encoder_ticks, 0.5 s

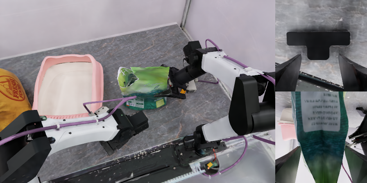R joints -8 78 49 -53 -40 93, 257 -201 143, 21 62 -76, -98 17 -13, 82. L joints -75 109 69 -55 -26 -101, 125 9 22, 39 19 -90, 43 -90 0, 65. Camera -119 -2 745, 52 -16 -84, -30 -95 0
1956,2930,2611,1450,1597,3109,82,1199,3289,2832,1423,1754,898,65

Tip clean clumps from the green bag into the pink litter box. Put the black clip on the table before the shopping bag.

1955,2938,2617,1443,1594,3103,42,1200,3289,2832,1423,1754,900,24
